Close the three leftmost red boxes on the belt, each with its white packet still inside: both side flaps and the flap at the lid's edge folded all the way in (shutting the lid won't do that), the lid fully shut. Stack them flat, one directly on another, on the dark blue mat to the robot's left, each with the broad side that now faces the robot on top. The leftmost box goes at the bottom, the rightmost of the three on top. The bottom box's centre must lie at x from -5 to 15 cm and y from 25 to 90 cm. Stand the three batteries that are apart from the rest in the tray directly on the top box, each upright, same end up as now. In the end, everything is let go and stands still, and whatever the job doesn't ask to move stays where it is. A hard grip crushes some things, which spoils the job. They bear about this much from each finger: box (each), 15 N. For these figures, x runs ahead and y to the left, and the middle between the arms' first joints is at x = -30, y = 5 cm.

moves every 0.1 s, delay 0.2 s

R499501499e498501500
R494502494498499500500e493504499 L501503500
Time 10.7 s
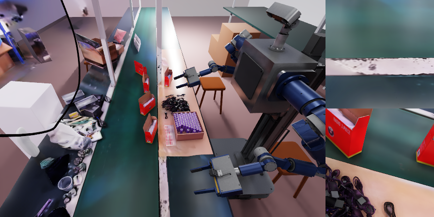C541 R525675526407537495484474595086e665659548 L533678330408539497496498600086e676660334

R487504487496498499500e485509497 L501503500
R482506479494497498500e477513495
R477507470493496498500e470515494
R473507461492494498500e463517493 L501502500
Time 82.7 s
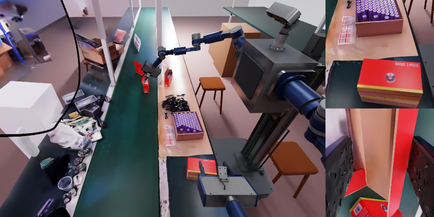C541 R457694577447578532417444497036e566617569 L548645333500545589600501500086e620606263

R520503501500500492510
R521508502500500492519
R521511501500500494517
R518513501501501497523
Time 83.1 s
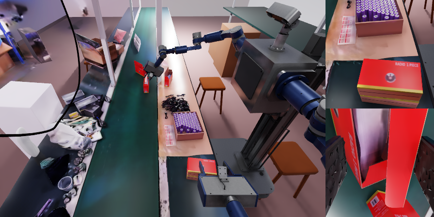C541 R465695577454583532412453497051e568616572 L548645333500545589600501500086e620606263

R516515501501500499518
R510512501500500500506
R505509501
R501505500
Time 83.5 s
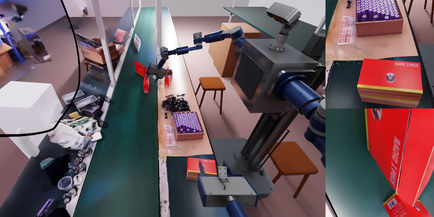C541 R472701577458585533410457497079e570617574 L548645333500545589600501500086e620606263

hold
hold
hold
hold
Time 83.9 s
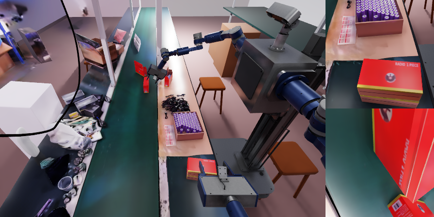C541 R473702578458585533410457497079e571617575 L548645333500545589600501500086e620606263

R500501500
R500503500
R500503500
R500502500
R500502500
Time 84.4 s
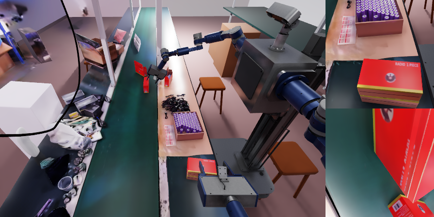C541 R473703578458585533410456497079e571618575 L548645333500545589600501500086e620606263

R500502500
R500502500
R500503500
R500503500
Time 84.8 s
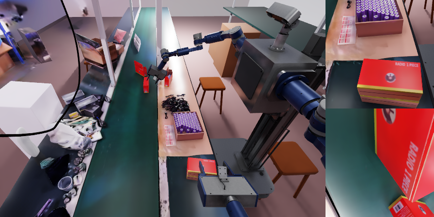C541 R473704578458585533410457497079e571618574 L548645333500545589600501500086e620606263

R500502500
R500500500
hold
R500499500
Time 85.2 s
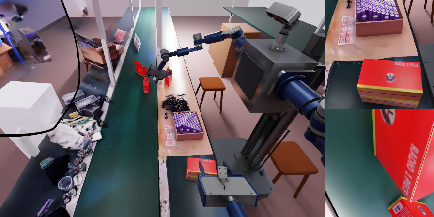C541 R472704578458584533410456498079e571618574 L548645333500545589600501500086e620606263

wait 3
R497495499498499501506
R493489497497498502506
R484492494495498503500
R476496492494497504500
R479507494496498503500
R484517498
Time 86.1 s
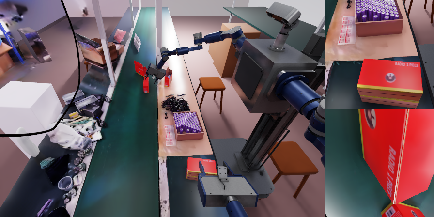C541 R468702576455585527411454497085e570618574 L548645333500545589600501500086e620606263

R487521498
R489521498
R496510498500500500495
R503501499500500499495
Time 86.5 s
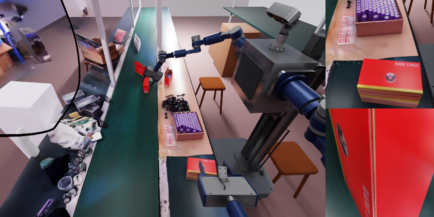C541 R461708575453585524412452497085e566620568 L548645333500545589600501500086e620606263

R506497500500500499492
R506497501500500498493
R505496500500500497492
R505494500500500497494
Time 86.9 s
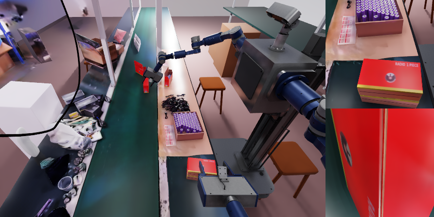C541 R462709575454585524412453497077e565621566 L548645333500545589600501500086e620606263

R505494500500500497492
R505495500500500497493
R505497500500500497492
R505497500500500496494
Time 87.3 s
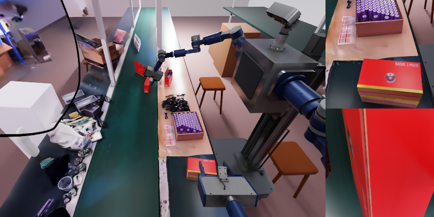C541 R464707575458587524410457497067e565619567 L548645333500545589600501500086e620606263

R504497501500500496492
R503498501500500497493
R502499500500500498492
R501499499500500498494
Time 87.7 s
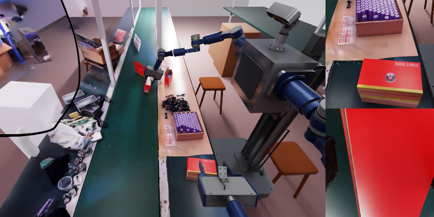C541 R466706575463589525407462497057e564618566 L548645333500545589600501500086e620606263

R501500499500500498492
R500500499500500499492
R500500500500500500493
R500500500500500500495
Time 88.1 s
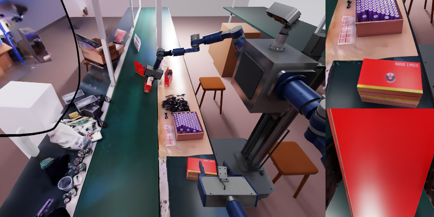C541 R467706575465590525406465497047e563617565 L548645333500545589600501500086e620606263

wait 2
R500500500500500500507
R500496500
R500492500
R501485500
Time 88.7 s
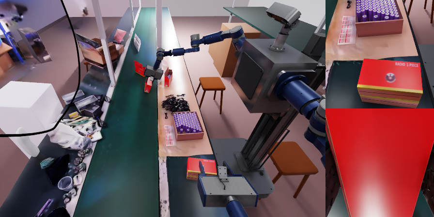C541 R467706575466591525406465497044e563617565 L548645333500545589600501500086e620606263

R502480500
R504476499
R506474498
R506478499
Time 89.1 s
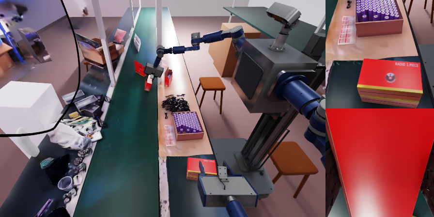C541 R468699574466591524406465496044e564615568 L548645333500545589600501500086e620606263

R506484499
R503492499
R501498500
hold
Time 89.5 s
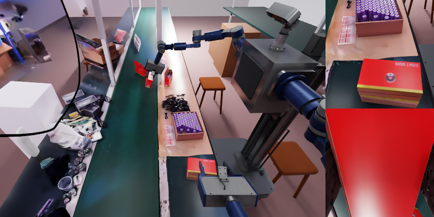C541 R470691574465591524406465496044e566612572 L548645333500545589600501500086e620606263

hold
hold
hold
hold
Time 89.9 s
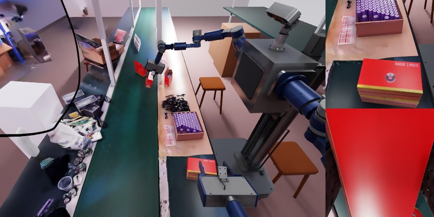C541 R471691574466591524406465496044e566611572 L548645333500545589600501500086e620606263

hold
R503493494499502499500
R507488489497504498500
R513482470495506496500
R520479454494507495500
R523480443494508494500
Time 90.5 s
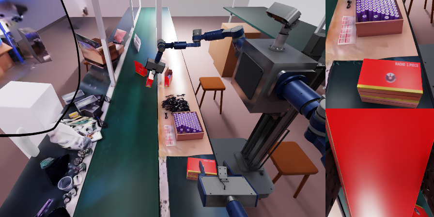C541 R473688570469592524405468502044e565610572 L548645333500545589600501500086e620606263

R525483440493509493500
R525485437492509493500
R525487437492510492500
R525488436491511492500
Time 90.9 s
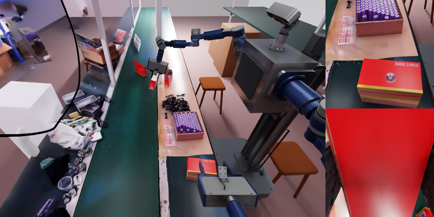C541 R483680547481597517404478518044e561608566 L548645333500545589600501500086e620606263

R525489436490511492500
R525491436490512491500
R525491435490512490500
R525492435490513490500
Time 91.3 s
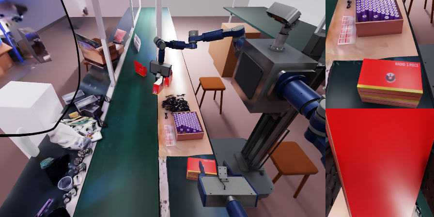C541 R494675520495600506407493537044e555609556 L548645333500545589600501500086e620606263

R525492435489513490500
R525493435489513490500
R525494435489514490500
R525495434488514490500
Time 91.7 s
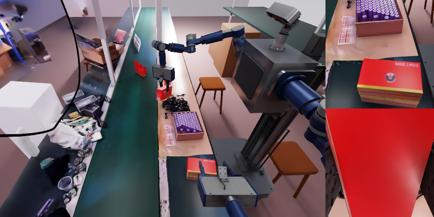C541 R505672493509599491417513555044e551611544 L548645333500545589600501500086e620606263

R525495435488513489500
R525496434489513489500
R525496434489514490500
R525497434489514490500
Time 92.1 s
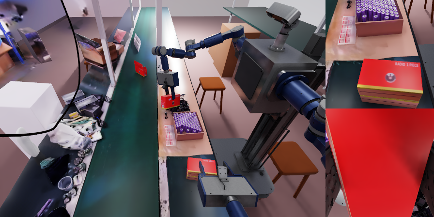C541 R515670465520594472434534567044e551617533 L548645333500545589600501500086e620606263

R525498435489513490500
R524498434489513491500
R524498434489513491500
R524500435489512491500
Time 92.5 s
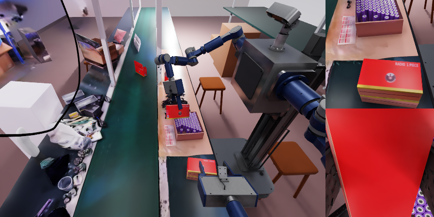C541 R525669438525584453456553572044e554626522 L548645333500545589600501500086e620606263

R524501435490511491500
R524502435491511492500
R524502434491511492500
R524505435491510492500
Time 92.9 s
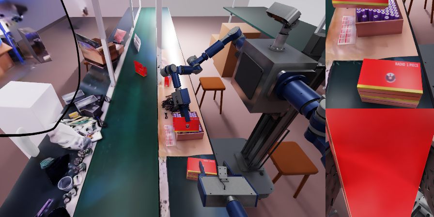C541 R535669410525573436477568569044e560635510 L548645333500545589600501500086e620606263

R524507435492509493500
R523511435493509494500
R522513436493508494500
R519520447495506495500
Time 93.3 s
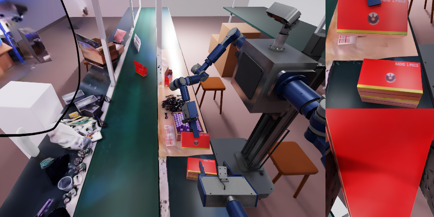C541 R545671383521562424495578563044e569642497 L548645333500545589600501500086e620606263

R516524457497504497500
R509521475
R504515490
R501507497
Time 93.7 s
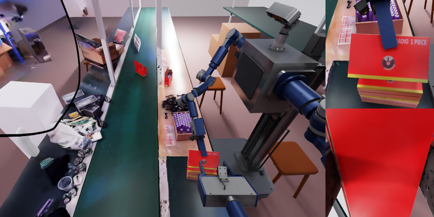C541 R552681363519556420505581558044e578643485 L548645333500545589600501500086e620606263

R501502499
hold
hold
hold
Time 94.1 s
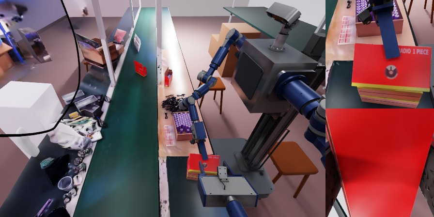C541 R553684361519556419505581558044e579643483 L548645333500545589600501500086e620606263

hold
R501501500500500501500
R501503499500500502500
R501504499500500503500
R501503500
R501503500
R500503500
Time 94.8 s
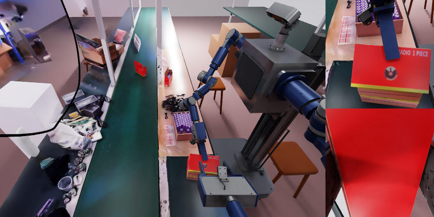C541 R553684361517557419503582558044e580643483 L548645333500545589600501500086e620606263

R500503500
R500503500
R500503500
R500503500
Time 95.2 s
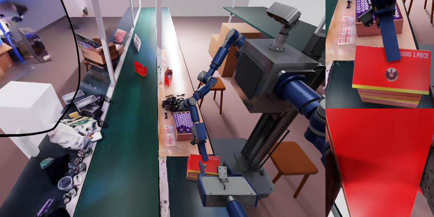C541 R553686361517557419503582558044e580644483 L548645333500545589600501500086e620606263

R500500500
R500500500
hold
hold
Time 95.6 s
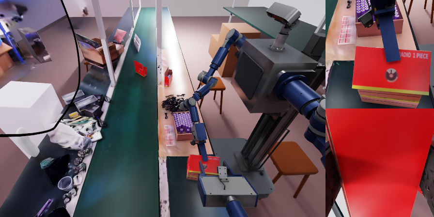C541 R553686361517556419503582557044e580644483 L548645333500545589600501500086e620606263

R500500500500500500516
R500499500500500500516
R500500501500500500522
R500500501500500500516
R500499503500500500516
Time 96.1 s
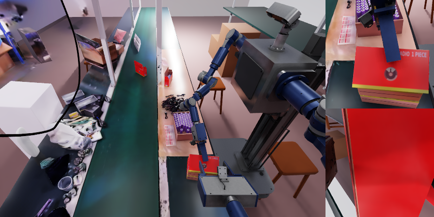C541 R553686361517556419503582557065e580644483 L548645333500545589600501500086e620606263

R501500505500500500511
R501500508
R501500509
R501500511
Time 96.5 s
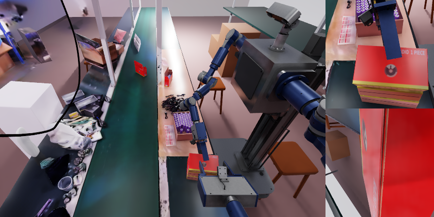C541 R553685362517556419502582557085e580645485 L548645333500545589600501500086e620606263

R501501512
R501499514
R502496516
R501498511
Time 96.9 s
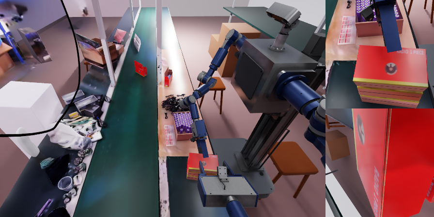C541 R553685367517556419502582557085e581648489 L548645333500545589600501500086e620606263

R500500504
hold
hold
hold
